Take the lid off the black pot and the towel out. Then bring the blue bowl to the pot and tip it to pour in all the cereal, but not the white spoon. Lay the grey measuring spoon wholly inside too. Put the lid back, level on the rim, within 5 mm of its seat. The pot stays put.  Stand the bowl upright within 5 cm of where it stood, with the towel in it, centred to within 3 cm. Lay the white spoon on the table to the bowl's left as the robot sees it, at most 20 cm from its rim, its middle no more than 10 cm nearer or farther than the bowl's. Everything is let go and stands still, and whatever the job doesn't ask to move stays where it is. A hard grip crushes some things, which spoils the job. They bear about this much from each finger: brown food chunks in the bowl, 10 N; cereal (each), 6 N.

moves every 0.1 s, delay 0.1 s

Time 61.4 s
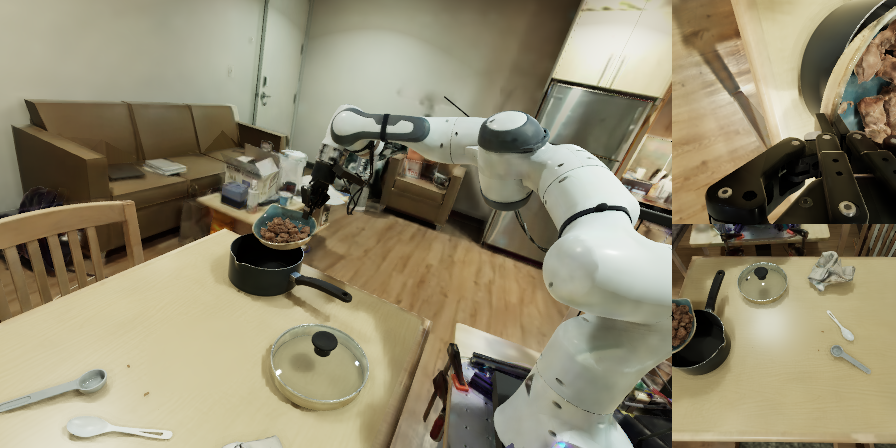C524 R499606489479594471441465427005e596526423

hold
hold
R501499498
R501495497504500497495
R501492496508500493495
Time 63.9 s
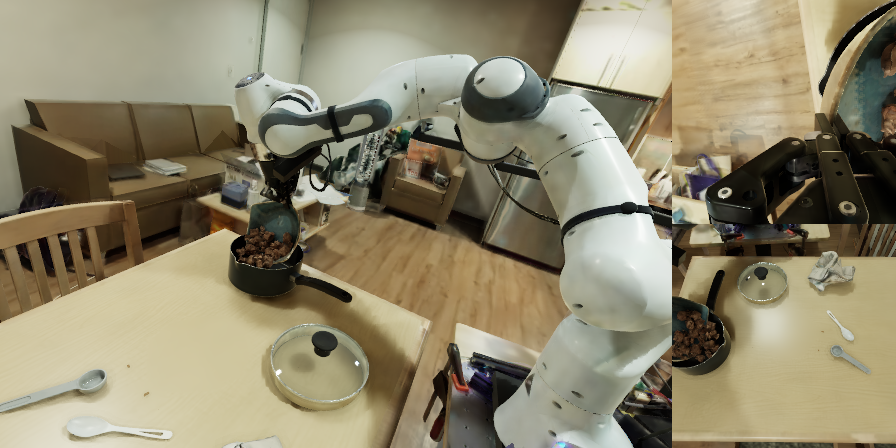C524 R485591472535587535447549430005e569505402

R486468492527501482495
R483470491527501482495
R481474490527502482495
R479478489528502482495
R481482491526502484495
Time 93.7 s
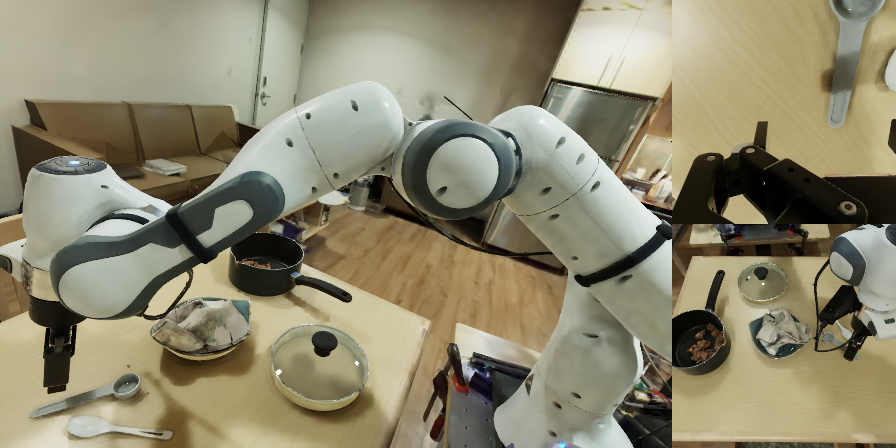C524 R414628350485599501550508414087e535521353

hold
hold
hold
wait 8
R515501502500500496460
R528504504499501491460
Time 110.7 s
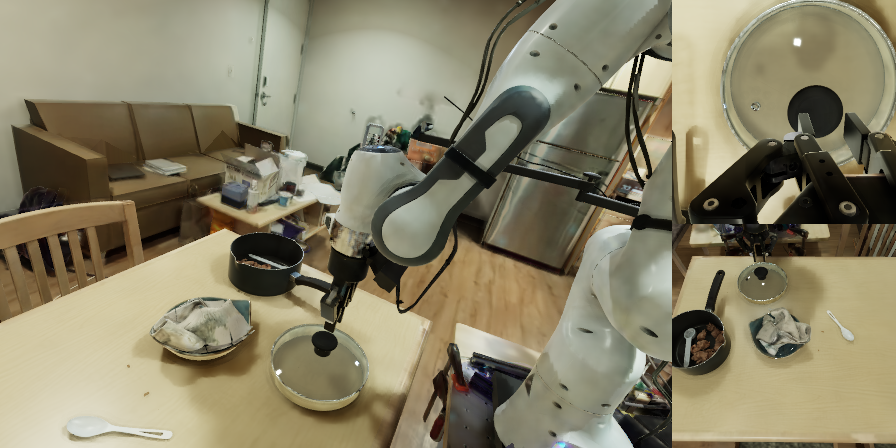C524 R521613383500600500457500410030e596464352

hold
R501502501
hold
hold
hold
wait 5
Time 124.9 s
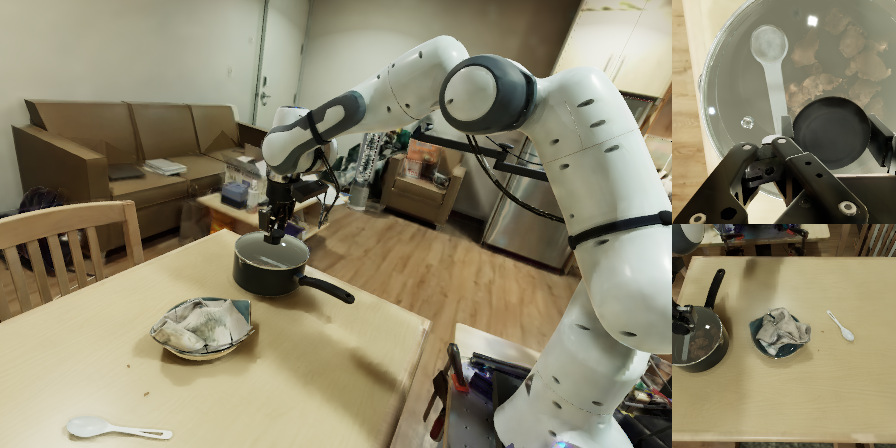C524 R480613461500600500457500410055e561498388

R499501498
R499501498
R499501498
R499501498
R499501499500500500525
R499500499500500500525
R499487499500500500524
R497472500500500501518
R502450496500500501509
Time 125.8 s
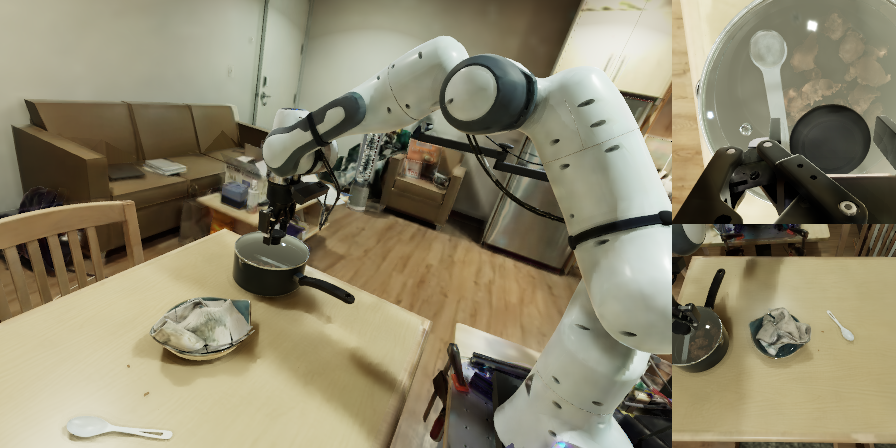C524 R480614460501600500457500410075e561497388

R511434489
R522430480
R531432473
R533446471
R532458472
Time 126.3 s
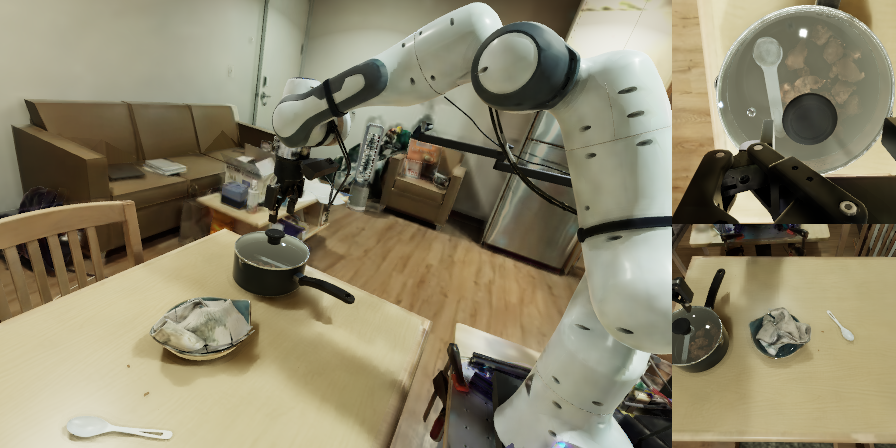C524 R484595457500600500457500410080e568487382

R526473477
R521483482
R512489489
R505492495
R500492500
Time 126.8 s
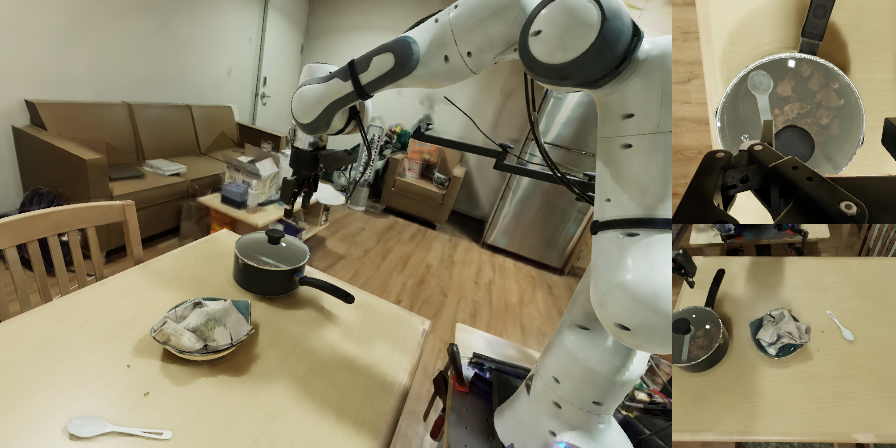C524 R493588449501600499458499409080e576478376

R497492503
R496491504
R496492504
R496494504
R497496503
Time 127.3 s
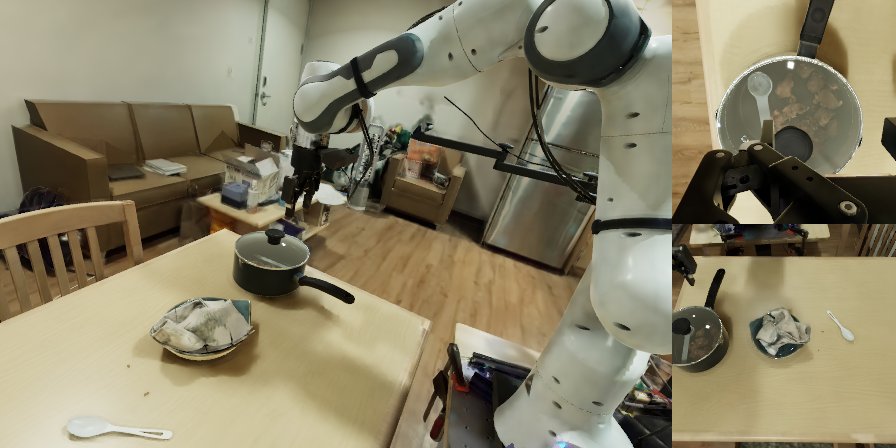C524 R493587448501600499458500409080e577477375

R497499502
R497500502
R498501501
R498502501
R498502500
R498502500
R498502500
R499502500
R499502500
R499502500
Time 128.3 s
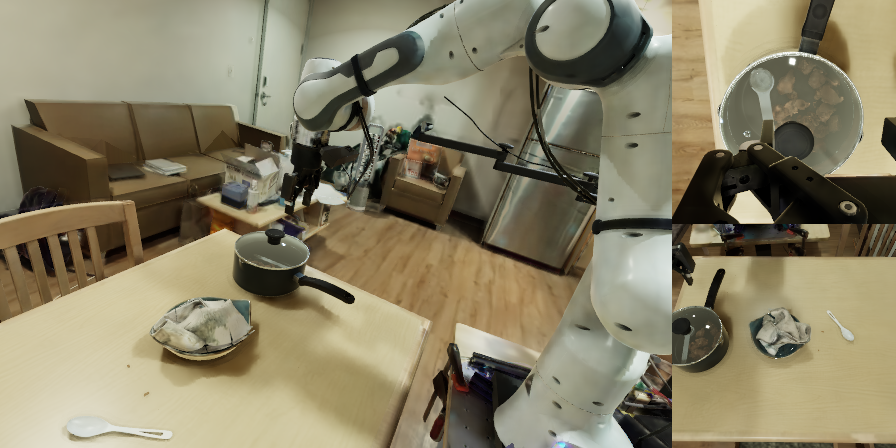C524 R493586449500600500457500410080e577477375

hold
hold
hold
hold
hold
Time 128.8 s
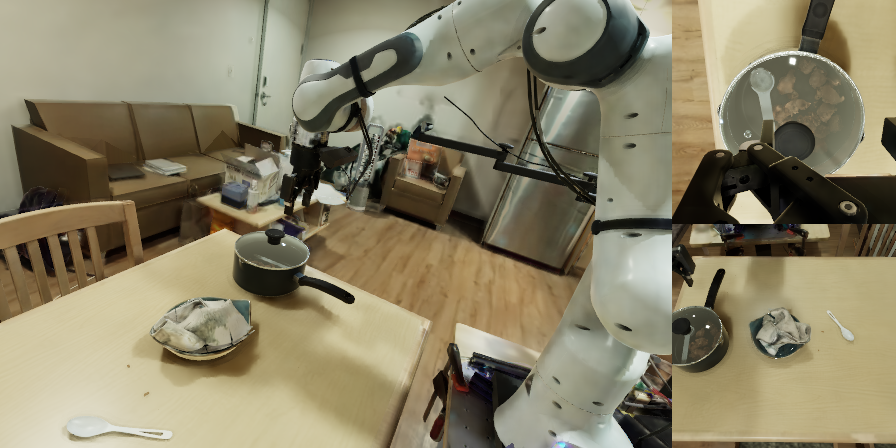C524 R492586449500600500457500410080e576477375

hold
hold
hold
hold
hold
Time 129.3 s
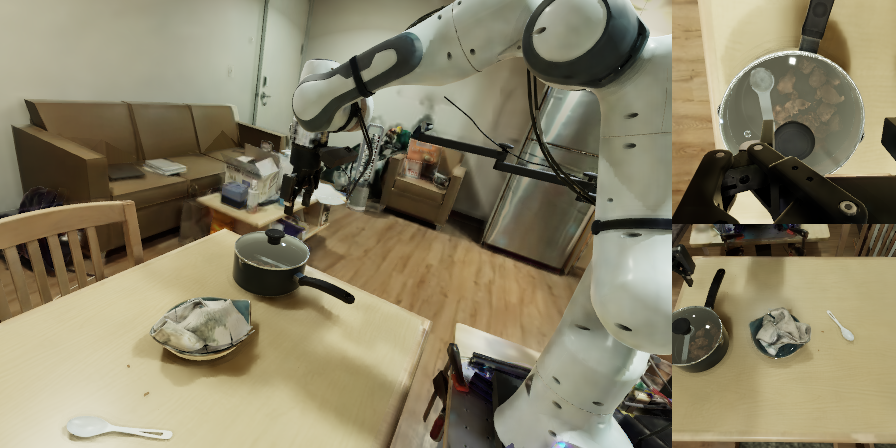C524 R492586449500600500457500410080e576477375

hold
hold
hold
hold
hold
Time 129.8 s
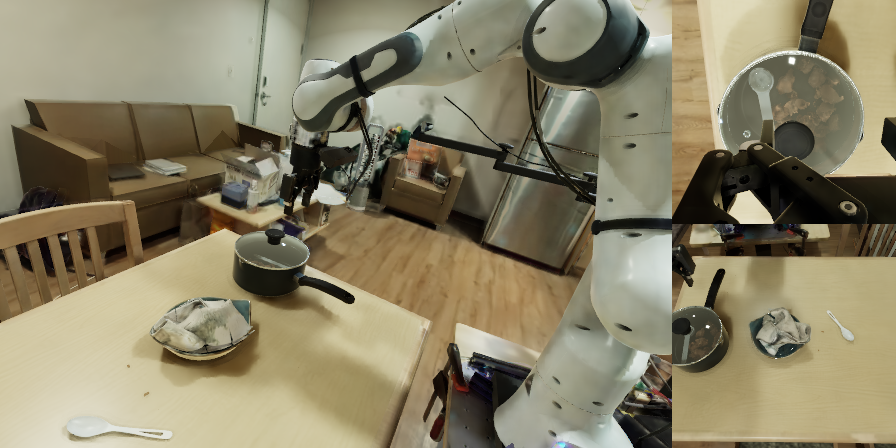C524 R492586449500600500457500410080e576477375

done
